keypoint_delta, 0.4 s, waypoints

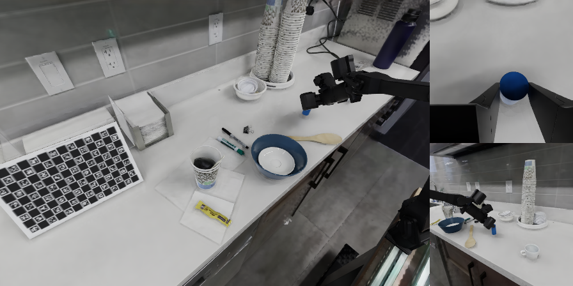R 401 500 705, -21 75 63, 95 0 31, 25. Camera 575, 1 73 69, 100 -2 0

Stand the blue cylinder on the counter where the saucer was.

R500509500470501489531501510
